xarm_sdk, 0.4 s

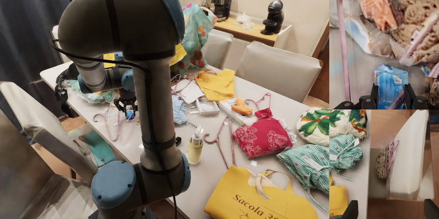R 369 -352 419, 47 2 -88, 1 -100 -2, 88. L 325 674 17, 0 0 -100, 80 -60 0, 37. Camera -119 -4 707, 55 54 -64, 70 -71 1
right.set_servo_cartesian([369.4, -352.0, 419.0, -178.9, -28.1, 0.2])
right.set_gripper_position(850)
left.set_servo_cartesian([324.8, 674.4, 16.6, 179.9, -0.2, 53.0])
left.set_gripper_position(359)

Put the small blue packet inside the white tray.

left.set_servo_cartesian([326.7, 672.3, 42.7, 179.9, -0.1, 53.0])
left.set_gripper_position(0)
